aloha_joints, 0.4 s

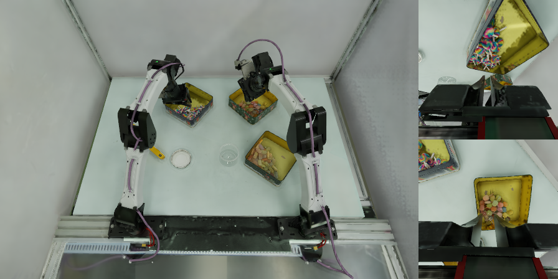R joints 16 134 124 -46 -11 -19, 535 -124 114, 47 33 -82, 62 -79 3, 30. L joints -13 142 140 -78 6 -101, 501 142 112, 15 -15 -98, 99 -2 16, 13. Camera -179 13 951, 51 3 -86, 2 -100 -3
[-0.231, 2.486, 2.439, -1.355, 0.102, -1.763, 0.15, 0.280, 2.346, 2.168, -0.806, -0.189, -0.328, 0.34]

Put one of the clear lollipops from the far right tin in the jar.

[-0.197, 2.475, 2.435, -1.381, 0.081, -1.869, 0.16, 0.246, 2.465, 2.377, -0.912, -0.290, -0.458, 0.35]
